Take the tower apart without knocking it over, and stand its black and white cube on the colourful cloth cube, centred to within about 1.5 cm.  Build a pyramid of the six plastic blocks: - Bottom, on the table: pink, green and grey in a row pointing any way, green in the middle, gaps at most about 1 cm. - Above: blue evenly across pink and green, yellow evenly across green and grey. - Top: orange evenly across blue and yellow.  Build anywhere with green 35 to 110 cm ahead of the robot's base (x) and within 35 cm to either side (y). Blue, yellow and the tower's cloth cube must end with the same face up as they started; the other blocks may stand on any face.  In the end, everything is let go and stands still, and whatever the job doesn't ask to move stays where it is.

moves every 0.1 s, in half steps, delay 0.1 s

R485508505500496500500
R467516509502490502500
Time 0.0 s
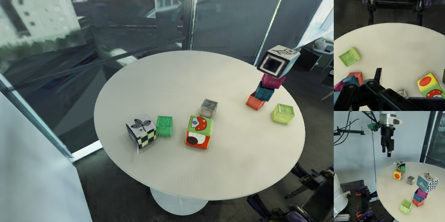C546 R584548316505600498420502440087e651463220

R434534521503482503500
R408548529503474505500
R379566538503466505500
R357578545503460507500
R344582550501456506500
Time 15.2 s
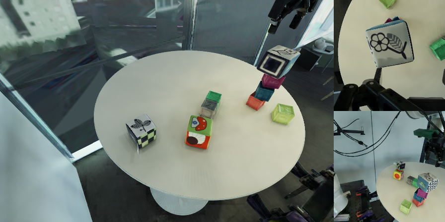C546 R592551384500600505409502459087e627462267

R543510483490456498500
R524504485492472500500
R513500486494484501500
R507496487494490501500
R505496487494494501500
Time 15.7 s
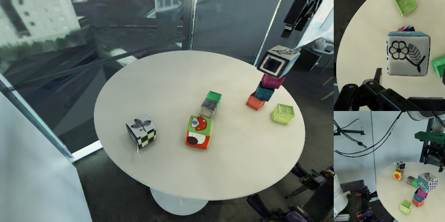C546 R601553384501600502422502437087e628462267

R505496487494494501500
R504496489494496501500
R504494491
R501494496
R498492498
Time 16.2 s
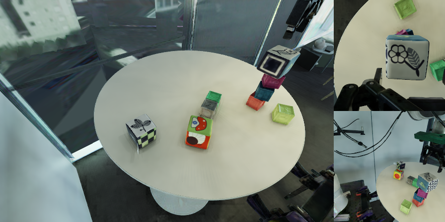C546 R602554382500600500423500436087e628462267

R496492501
R496494501
R498496502
hold
hold
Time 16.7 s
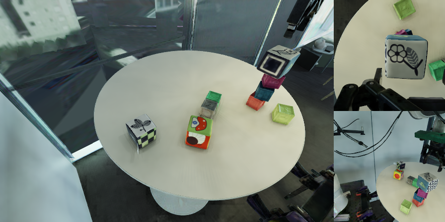C546 R601553382500600499424500435087e628462267

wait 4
R500512502
R499520504500504500500
R501530504
R501540506502506500500
R501546506
R500548508
R500548508
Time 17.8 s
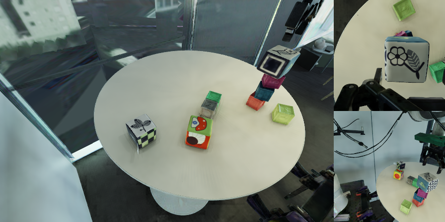C546 R601556382500600498423499436087e627463268

R500548508
R500546508
R501546506
R501546506
R501546506
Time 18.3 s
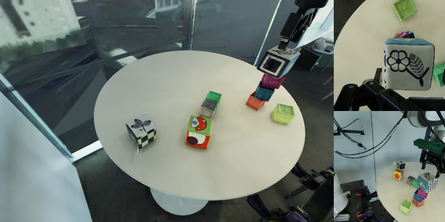C546 R601562382500600498423499437087e626463270

R500548508
R500548508
R501546506
R501544504
R501534504
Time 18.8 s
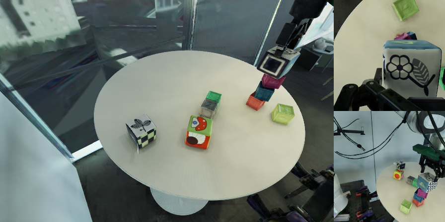C546 R601569382501600498422499437087e625464271

R501524504
R501516506
R501512506
R501510504
R502508500
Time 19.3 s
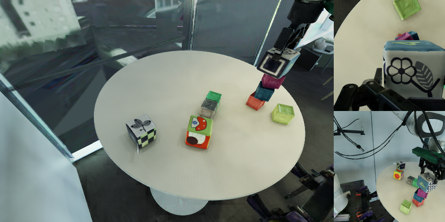C546 R601572382500600499422500438087e624464272

R500504500
hold
hold
hold
hold
